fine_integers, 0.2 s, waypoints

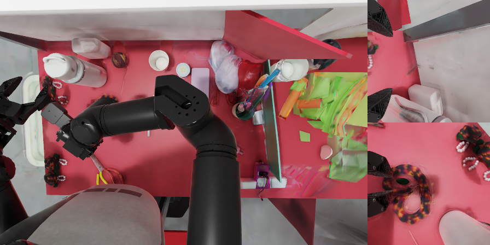R 217 137 60, 10 15 -98, 74 -68 -3, 24. L 375 334 125, 78 -22 -58, -27 -96 0, 92. Camera 296 -203 848, -10 4 -99, -1 -100 -4
21677,13742,5957,-27776,-12152,-2391,2409,37495,33363,12475,26669,-3620,13650,9240

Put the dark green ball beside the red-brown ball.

22792,11200,7680,-26929,-14446,-2102,3459,37495,33363,12475,26669,-3620,13650,9240
